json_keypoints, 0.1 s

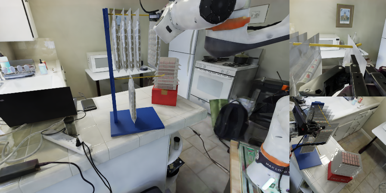R 547 61 515, 71 -70 0, -70 -71 2, 5. Camera 264 652 466, 46 -78 -42, -86 -51 0
{"arm": {"points": [461.1, 145.2, 514.6, 555.3, 69.8, 514.4, 537.9, 52.1, 515.0]}}

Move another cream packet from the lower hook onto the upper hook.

{"arm": {"points": [472.5, 151.9, 516.7, 564.3, 73.9, 516.8, 550.1, 59.7, 516.7]}}
